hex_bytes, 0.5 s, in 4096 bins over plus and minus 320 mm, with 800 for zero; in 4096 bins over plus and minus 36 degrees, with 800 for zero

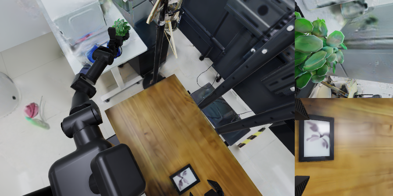R 276 904 -186, -21 91 37, 87 0 50, 108. L -210 906 882, 8 35 93, 100 0 -8, 93. Camera 1012, 0 94 34, 100 0 0

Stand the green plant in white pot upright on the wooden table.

8008008008008008000008C58087828017FA80E626
